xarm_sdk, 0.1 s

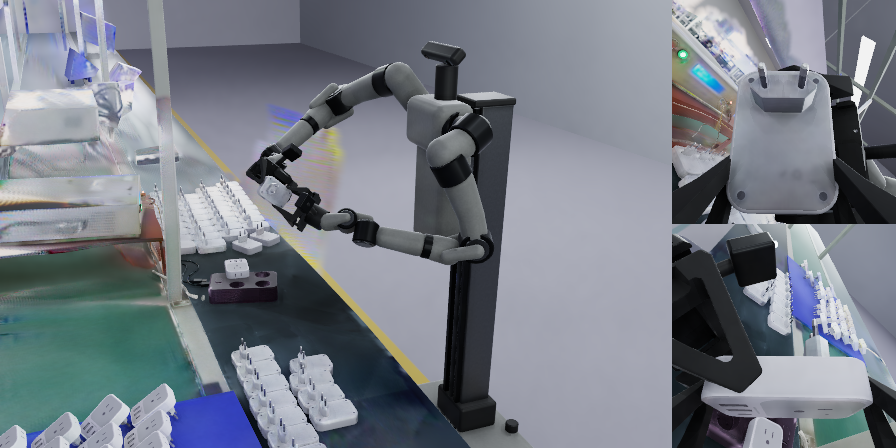R 442 -79 249, 16 97 -19, 75 1 66, 89. L 427 -68 228, 67 -65 36, -64 -26 73, 56. Camera 921 1695 819, -32 -88 -34, -94 35 0
right.set_servo_cartesian([442.5, -79.1, 248.7, 105.8, -46.6, 159.1])
right.set_gripper_position(838)
left.set_servo_cartesian([427.0, -67.6, 228.5, 63.7, -36.0, 62.1])
left.set_gripper_position(526)

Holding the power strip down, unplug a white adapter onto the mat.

right.set_servo_cartesian([441.6, -78.1, 246.8, 106.3, -46.6, 158.7])
right.set_gripper_position(850)
left.set_gripper_position(142)
